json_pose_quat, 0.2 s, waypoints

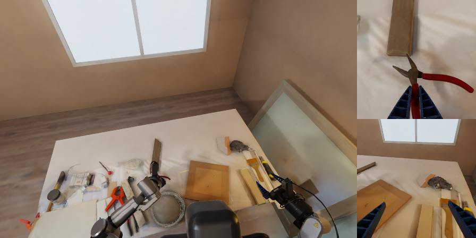R 343 -418 215, 90 36 -26, 37 -93 1, 101. L 470 183 51, 61 -4 -79, -7 -100 0, 11. Camera -73 72 1172, 69 -4 -72, -8 -100 -2
{"right": {"position": [0.343, -0.418, 0.215], "rotation": [0.112, -0.777, -0.153, -0.600], "gripper": 0.101}, "left": {"position": [0.470, 0.183, 0.051], "rotation": [0.011, 0.946, -0.033, 0.321], "gripper": 0.011}}

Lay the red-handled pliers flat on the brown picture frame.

{"left": {"position": [0.472, 0.183, 0.053], "rotation": [0.012, 0.945, -0.032, 0.324], "gripper": 0.000}}
